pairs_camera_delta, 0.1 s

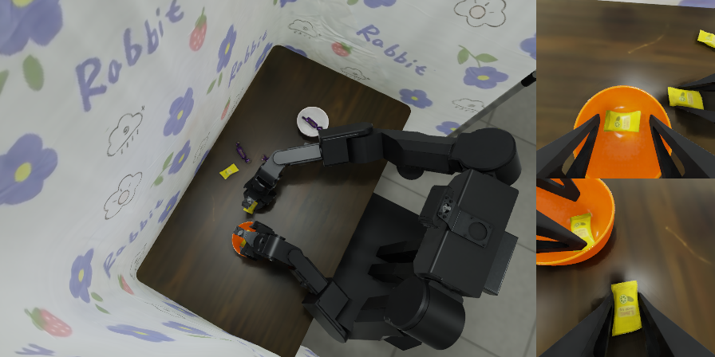R -59 96 1294, -38 66 65, -79 -59 13, 34. L -70 200 1233, -53 -4 85, 42 -88 22, 70. Camera 1291, 1 -25 -97

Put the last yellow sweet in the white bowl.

R: position x=+8 y=-19 z=-29 rotation rx=-1.7 ry=+0.3 rz=+4.3 grip=-34 | L: position x=+0 y=+0 z=+0 grip=+1
